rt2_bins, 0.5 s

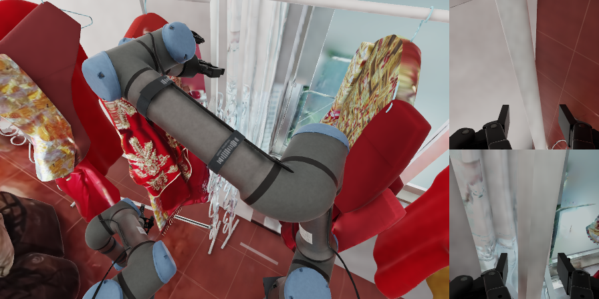R 609 -50 1628, 62 -67 -41, -74 -68 0, 53. L 636 509 584, 83 19 -53, -56 37 -74, 52. Camera -79 -40 1960, 68 -4 -74, -5 -100 1

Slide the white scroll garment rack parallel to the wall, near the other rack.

0 126 127 128 128 128 128 101 141 131 121 128 128 128 102
